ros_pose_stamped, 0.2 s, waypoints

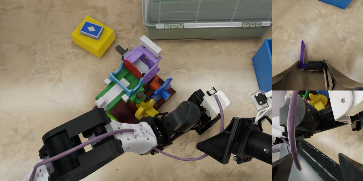R 141 -166 173, 49 73 -48, 21 -63 -75, 89. L 272 -206 25, 52 -77 -36, -83 -55 -2, 45. Camera 1 1 849, 38 1 -93, 0 -100 -1
right_pose: {position: {x: 0.1413, y: -0.1665, z: 0.1733}, orientation: {x: -0.860, y: 0.016, z: -0.277, w: 0.429}}
right_gripper: {position: 0.0887}
left_pose: {position: {x: 0.2720, y: -0.2058, z: 0.0245}, orientation: {x: 0.725, y: -0.395, z: 0.501, w: 0.261}}
left_gripper: {position: 0.0454}

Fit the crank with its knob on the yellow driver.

right_gripper: {position: 0.0896}
left_pose: {position: {x: 0.2723, y: -0.2064, z: 0.0426}, orientation: {x: 0.720, y: -0.390, z: 0.509, w: 0.267}}
left_gripper: {position: 0.0000}
